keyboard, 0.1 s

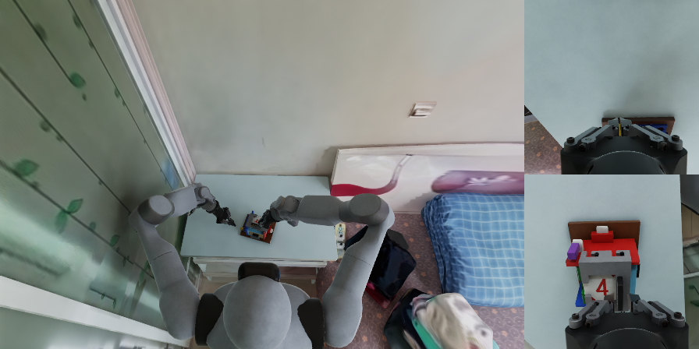R -41 1281 574, -46 88 13, -29 -1 -96, 19. L -168 1354 603, 51 84 -16, 29 0 96, 4. Camera 1396, -1 83 56, 100 2 0

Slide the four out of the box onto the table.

R> d1 r9 w4 k1 l1 x2 L> x1
